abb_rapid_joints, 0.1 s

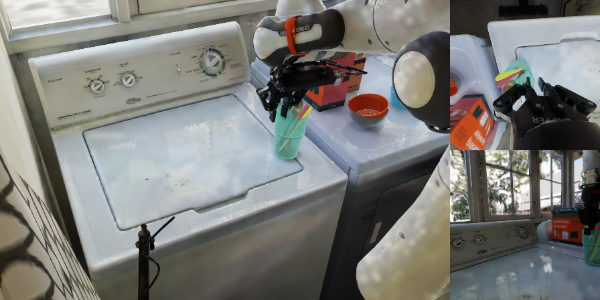R joints 5 -6 -9 -125 1 123 1, 532 -37 142, 7 3 -100, 10 99 4, 29. Camera -266 490 774, 71 -33 -62, -42 -91 0
MoveAbsJ [4.6,-6.4,-9.0,-124.6,0.5,123.5,0.5], vmax, fine, tool0;
g_MoveTo 28.6;

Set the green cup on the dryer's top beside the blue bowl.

MoveAbsJ [4.5,-6.8,-9.1,-127.0,0.9,127.2,0.5], vmax, fine, tool0;
g_MoveTo 28.0;
